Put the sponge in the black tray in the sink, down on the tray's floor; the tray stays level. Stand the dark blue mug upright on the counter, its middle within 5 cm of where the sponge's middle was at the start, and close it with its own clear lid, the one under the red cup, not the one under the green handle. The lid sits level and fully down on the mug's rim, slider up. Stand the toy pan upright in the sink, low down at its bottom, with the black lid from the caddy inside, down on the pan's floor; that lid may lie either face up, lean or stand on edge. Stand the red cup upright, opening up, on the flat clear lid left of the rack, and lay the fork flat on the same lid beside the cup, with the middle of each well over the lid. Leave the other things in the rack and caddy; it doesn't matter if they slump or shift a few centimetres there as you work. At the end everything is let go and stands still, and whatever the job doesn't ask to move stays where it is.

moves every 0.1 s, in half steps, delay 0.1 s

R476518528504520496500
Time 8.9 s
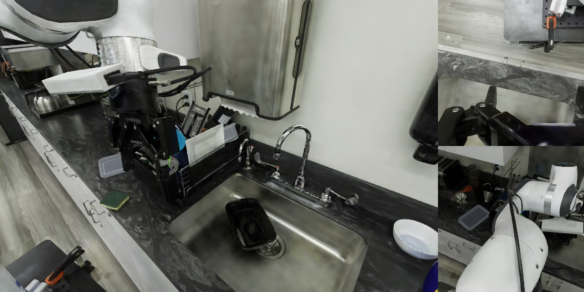C531 R465565326502596473415516551088e373488267

R452536557508540495500
R429552585511556491500
R419560596513564489500
R414562598513568489500
R417562596513570489500
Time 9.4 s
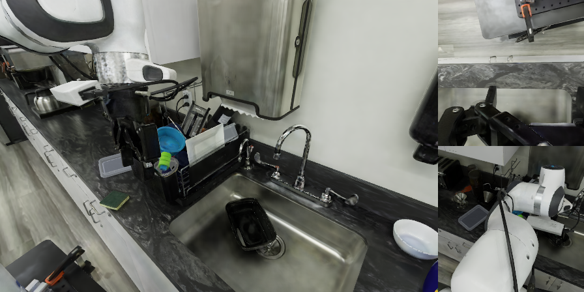C531 R456572337499597478432516572088e372487268

R417560594515572489500
R419560594515572489500
R417560594515572489500
R417560594513572491500
R417560594513570491500
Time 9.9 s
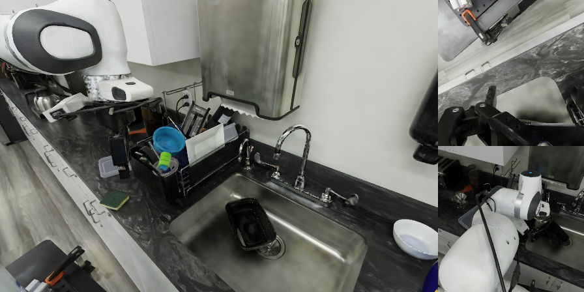C531 R441583355499599487471512595088e370487272

R417562594513570491500
R417566594513566491500
R417570592513564491500
R415580590511554493500
R413588590509548493500
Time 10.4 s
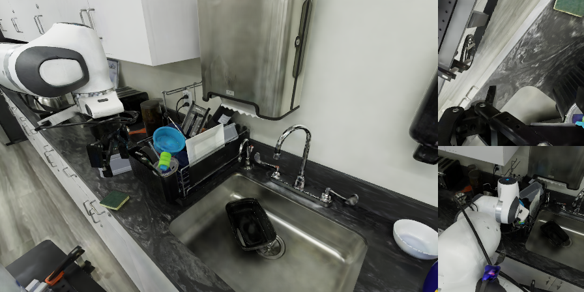C531 R425594373502600495511504599088e370486278

R409602589504536494500
R407612589502528496500
R403622589500520498500
R405630591498514498500
R417620586498508498500
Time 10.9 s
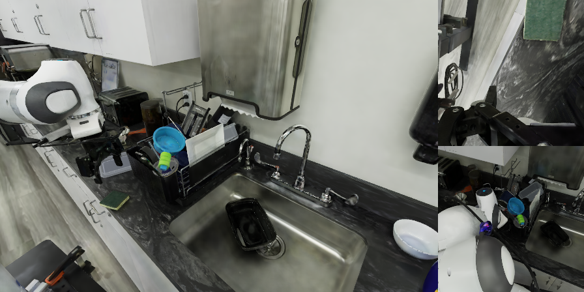C531 R409613388509600498529499596088e377483293

R425612585498506502500
R440588574498506506500
R453568563497506508500
R470542548499506508500
R485522533500504506500
